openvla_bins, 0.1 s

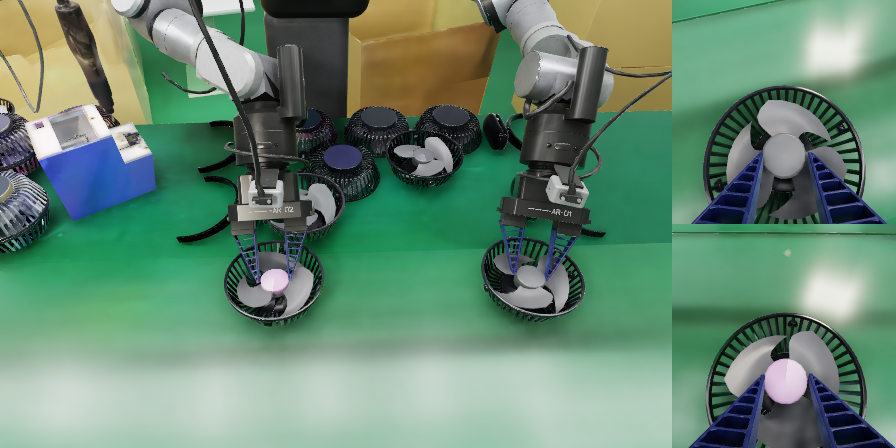R -92 75 700, 7 100 0, -100 7 -6, 45. L 289 71 708, -16 99 2, -97 -16 15, 45. Camera 610, 0 -69 -72

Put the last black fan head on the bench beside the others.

128 128 128 128 128 128 51 127 128 128 128 128 128 51
